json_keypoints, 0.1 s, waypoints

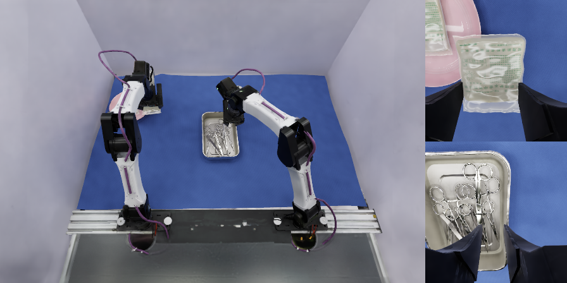R 403 -46 91, 39 1 -92, 3 -100 0, 33. L 492 320 88, 44 5 -90, 11 -99 0, 73. Camera -176 54 952, 49 -2 -87, 0 -100 2
{"right": {"points": [356.4, -47.9, 201.6, 402.2, -20.0, 91.0, 404.0, -72.7, 91.0]}, "left": {"points": [439.2, 313.9, 195.7, 497.1, 273.8, 88.1, 487.2, 365.8, 88.3]}}

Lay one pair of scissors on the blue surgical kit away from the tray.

{"right": {"points": [355.4, -47.9, 200.9, 401.7, -20.9, 90.4, 403.3, -72.7, 90.6]}, "left": {"points": [464.1, 368.3, 207.5, 522.9, 347.1, 101.9, 518.9, 398.0, 101.8]}}
